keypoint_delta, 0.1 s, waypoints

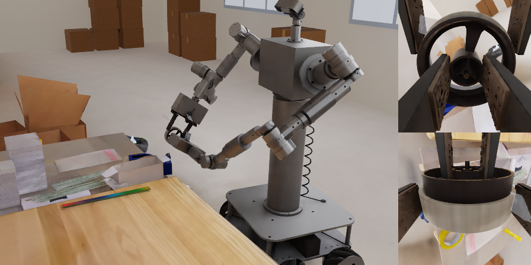R -104 669 1843, -52 82 -26, -74 -58 -35, 77. L -106 689 1814, -44 0 90, 74 57 36, 25. Camera 908, 0 34 94, 100 0 0

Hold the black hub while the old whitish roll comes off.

R498499501494495498509509504 L501499498492496497507508504
